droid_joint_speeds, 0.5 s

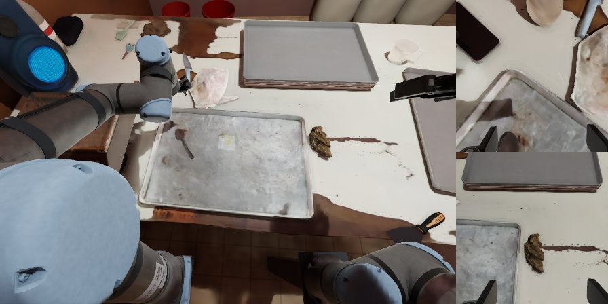R joints -73 -53 -111 -78 81 15, 374 -373 445, 50 -1 -87, -1 -100 1, 88. L joints -87 -102 -111 -37 95 -30, 606 225 166, 34 11 -94, 53 -84 9, 88. Camera 83 4 773, 44 1 -90, 1 -100 -1

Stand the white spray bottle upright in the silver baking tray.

[0.00, 0.00, 0.00, 0.00, 0.00, 0.00, 0.00, 0.09, -0.45, 0.94, -0.71, -0.05, -0.16, 0.00]
